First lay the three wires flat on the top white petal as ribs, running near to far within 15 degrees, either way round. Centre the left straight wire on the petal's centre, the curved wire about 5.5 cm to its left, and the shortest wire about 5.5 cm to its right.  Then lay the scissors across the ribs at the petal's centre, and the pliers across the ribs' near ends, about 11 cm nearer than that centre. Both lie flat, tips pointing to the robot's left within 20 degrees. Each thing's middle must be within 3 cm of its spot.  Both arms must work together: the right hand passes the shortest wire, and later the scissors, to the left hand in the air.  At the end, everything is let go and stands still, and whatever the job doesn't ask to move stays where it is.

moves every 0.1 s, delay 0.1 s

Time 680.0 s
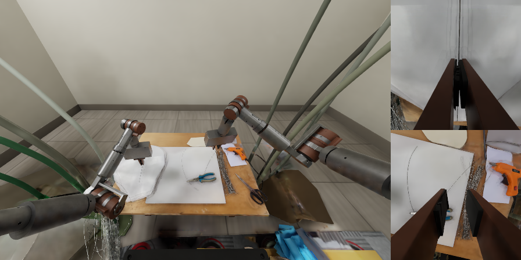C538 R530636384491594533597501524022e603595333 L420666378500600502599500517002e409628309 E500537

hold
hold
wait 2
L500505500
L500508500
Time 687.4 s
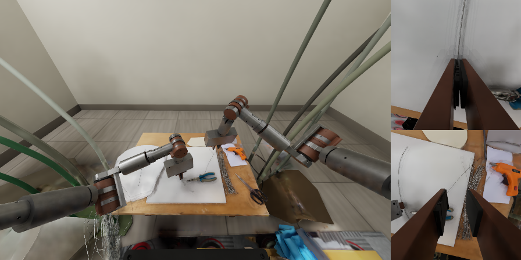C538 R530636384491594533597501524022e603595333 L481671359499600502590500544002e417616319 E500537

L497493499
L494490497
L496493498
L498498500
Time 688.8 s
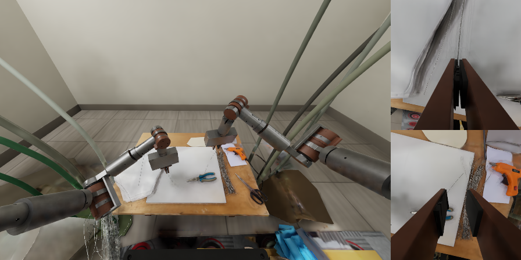C538 R530636384491594533597501524022e603595333 L455666367501600502593499536002e405624314 E500537

L417500509499501502499e472519483
L417501503499500502499e473518482
L422500497499500503499e475516482
L432500493499500503499e479512484
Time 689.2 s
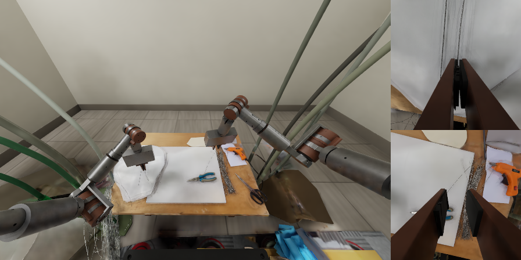C538 R530636384491594533597501524022e603595333 L424665368497600501594502534002e395630308 E500537

L448500493e484509487
L469500494499499501499e491506492
L488500497e497502497
L498500500
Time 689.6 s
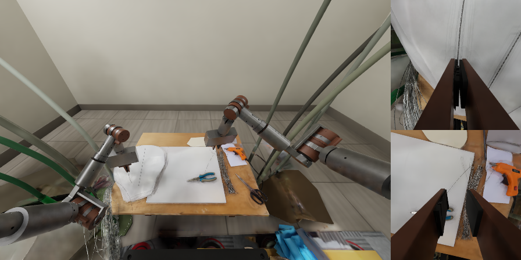C538 R530636384491594533597501524022e603595333 L405665365495600500594505535002e389634304 E500537

hold
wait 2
R499501501500501500500e498501500
R496505506498506502500e492502499
R493511511495512504500e483503497
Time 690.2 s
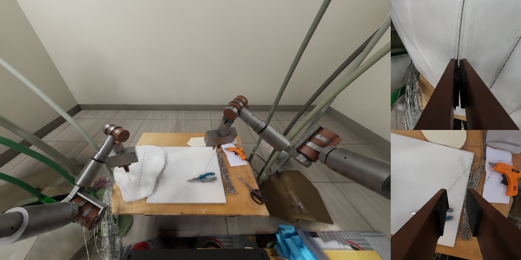C538 R530637385491594532598502520022e601596332 L405665365495600500594505534002e389634304 E500537

R491518513493516504500e476504496
R488525511491519504500e470504494
R487532505489520503500e467503492
R488538496488519502500e466503491
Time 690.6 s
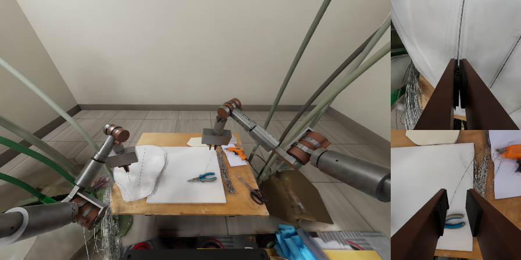C538 R526647390494597522599508492022e590597330 L405665365495600500594505534002e389634304 E500537

R488540488487518501500e468503489
R489540481487516499500e469502489
R489536477488513498500e473501490
R491529479491509499500e481501492
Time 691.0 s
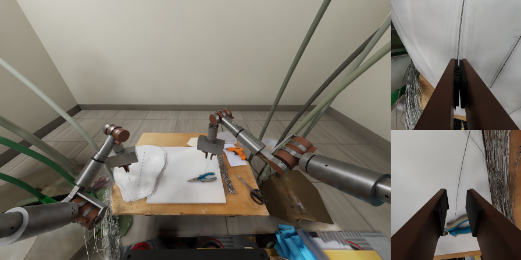C538 R523662385498600507595504469022e579597326 L405665365495600500594505534002e389634304 E500537

R494517486495505499500e490501495
R498507494e496500498
hold
hold
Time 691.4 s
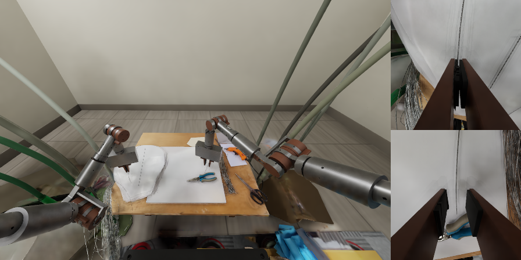C538 R521669379500600500593500463022e575598324 L405665365495600500594505534002e389634304 E500537

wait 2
R500504500 L501502500
R500508500 L501505501
R500509500 L501505501
R500509500 L501505501
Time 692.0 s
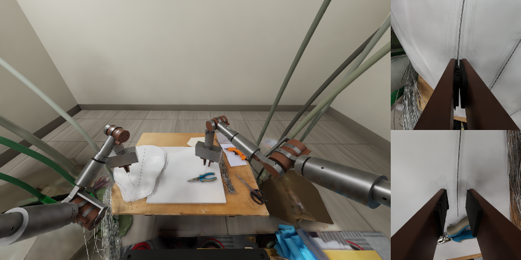C538 R521670380500600500593500462022e574598324 L405666366495600500594505535002e389634303 E500537

R500508500 L501505501
R500506499 L501504501
R500504499 L501503500e493499500
R500504500 L500502500e492499500
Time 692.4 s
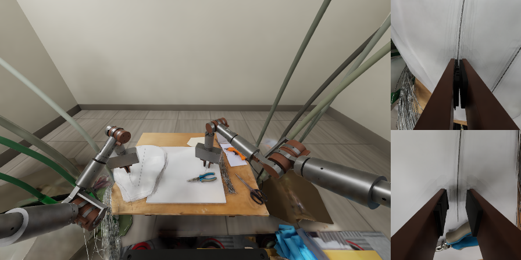C538 R521673380500600500593500462022e574598324 L406668366495600500594505535002e389634303 E500537

R500503500 L498502500
R500502500 L500503500
R500501500500499500479 L500502500500500500529
R500500499500499500479 L500500500500500500529
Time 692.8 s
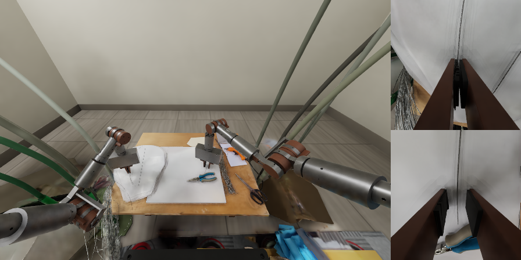C538 R521674380500600500593500463004e574598323 L406669366495600500594505534016e388634303 E500537

L500500500500500500513
hold
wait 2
R500496500 L500496500
R500493500 L500492500
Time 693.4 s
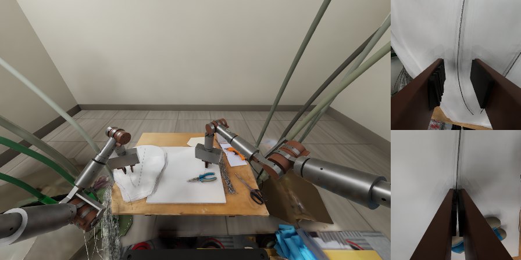C538 R521674380500600500593500463002e574598324 L406669366495600499594505534030e388634303 E500537

R499489501 L500491500
R497487502 L500491501
R498491502 L500495501e493497503
R497492502 L500495500e492496503
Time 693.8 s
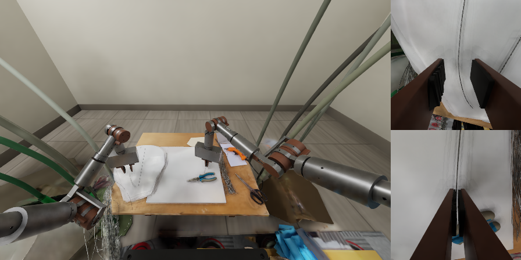C538 R520670380500600500593500464002e573597324 L406666366495600499594505535030e387633304 E500537

R494490503 L499493500
R494492502 L500495500
R498496501
hold
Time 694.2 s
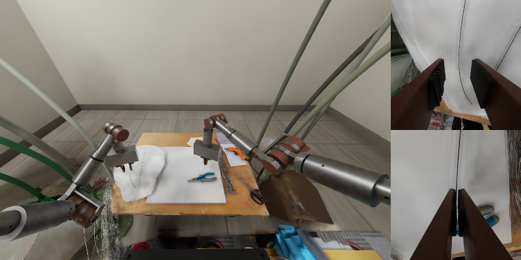C538 R519667380500600500593500463002e572594324 L405664366495600499594505534030e386632305 E500537

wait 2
R493499498500497503499e503504500
R477495492500488511499e510514499
R460489481501477519499e517525497
R454485466502470523499e522532495
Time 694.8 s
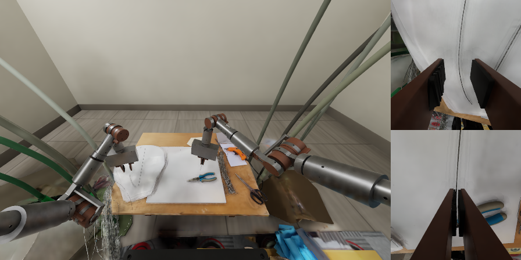C538 R508663376483599499597516482002e576599324 L405664366495600499594505534030e386632305 E500537

R457482454502468522499e524532493
R467483451502471519499e521527493
R481489465502481513499e515518494
R495497485501493505499e507509497
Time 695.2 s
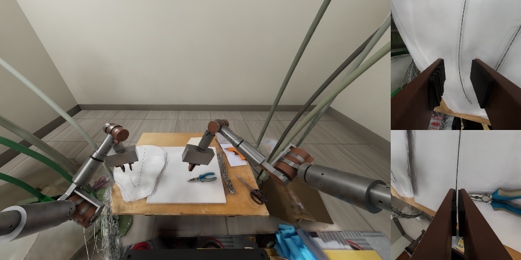C538 R494656360460591491589541518002e582608322 L406664366495600499594505534030e386632305 E500537

R500500497
hold
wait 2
L517501505501501497500e508499502
L562502517503504489500e530496508
